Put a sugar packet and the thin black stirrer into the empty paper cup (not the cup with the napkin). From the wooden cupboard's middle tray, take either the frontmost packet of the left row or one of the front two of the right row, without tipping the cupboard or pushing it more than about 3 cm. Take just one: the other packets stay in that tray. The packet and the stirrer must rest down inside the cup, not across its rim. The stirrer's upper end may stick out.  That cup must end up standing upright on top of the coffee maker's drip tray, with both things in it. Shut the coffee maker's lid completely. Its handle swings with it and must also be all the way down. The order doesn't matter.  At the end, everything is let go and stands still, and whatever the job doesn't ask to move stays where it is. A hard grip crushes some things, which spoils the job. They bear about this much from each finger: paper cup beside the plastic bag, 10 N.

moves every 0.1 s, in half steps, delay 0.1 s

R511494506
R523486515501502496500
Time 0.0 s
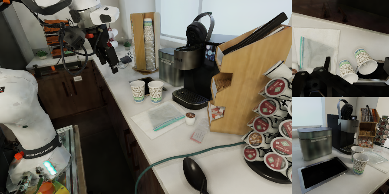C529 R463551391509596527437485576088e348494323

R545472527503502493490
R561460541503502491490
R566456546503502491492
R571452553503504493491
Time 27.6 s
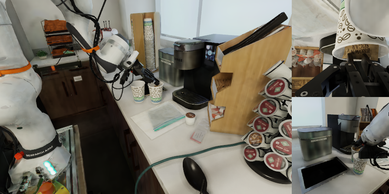C529 R511591443576565495507500600021e414475371

R506512501501502494490
R506514501499502494490
R506516501499500494490
R505512503499500494490
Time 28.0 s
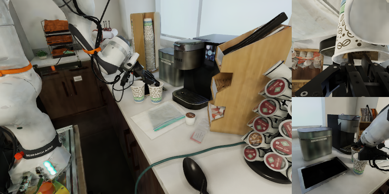C529 R512594443576565494507500600021e416475372

R505506503501500494490
R505500503501502494490
R504496501501502494514
R504494501501502492512
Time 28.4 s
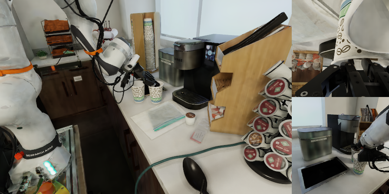C529 R512596443575565495507500600021e417476372

R504494501501502492512
R502496502499500494511
hold
hold
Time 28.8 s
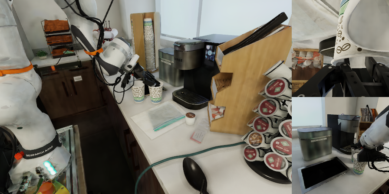C529 R512595443577563494508500600033e418476372

hold
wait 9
R496476499
R490452500
R486418476497494507500
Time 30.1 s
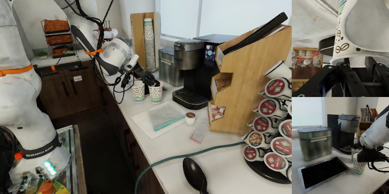C529 R512594443578563494508500600033e416476372

R482392450494488513500
R487408421491480518500
R491436396489476518500
R492468384487474520500
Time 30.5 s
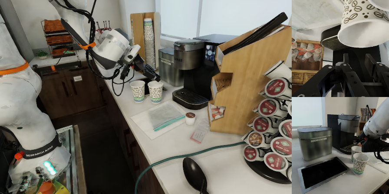C529 R513583439574567496502503600033e408473368

R487488409491480518500
R488496415491478518500
R489496419491476520500
R493496408489474522500
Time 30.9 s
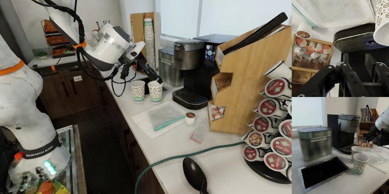C529 R514581425568574500492508599033e400471362

R494492426492480515500
R496490424492478515500
R494490424493476517500
R496492414491472520500
